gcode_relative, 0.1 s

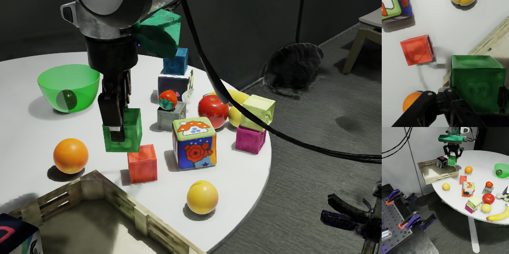R 623 47 174, 0 -1 -100, -42 91 -1, 48. Camera 225 570 572, 39 -76 -52, -89 -45 0

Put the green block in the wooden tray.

G91 G1 X-2.8 Y12.8 Z-1.6 A0.0 B0.0 C0.0 S8.3
